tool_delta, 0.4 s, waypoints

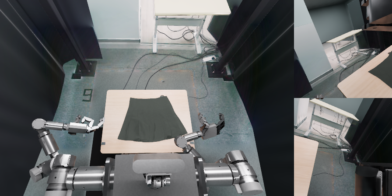R 468 1045 338, 0 38 92, -96 -26 11, 124, tips -60 -28 152, -103 -170 146, -79 -190 142, -6 -90 64. L -393 1028 330, -4 37 93, 100 -1 4, 129, tips -62 47 147, -95 192 126, -74 219 119, -11 105 32. Camera 1332, 2 91 42, 100 -2 0

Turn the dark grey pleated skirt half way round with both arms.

R503511511496505496500 L495516500504495497495t500503499i502497501m503495502
